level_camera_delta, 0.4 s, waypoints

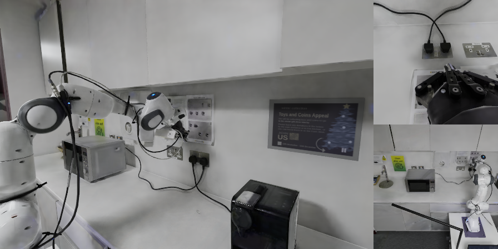R -8 218 1028, 42 72 55, -79 0 61, 0. Camera 555, 0 13 99, 100 1 0

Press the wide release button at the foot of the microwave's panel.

R493514491497501502501
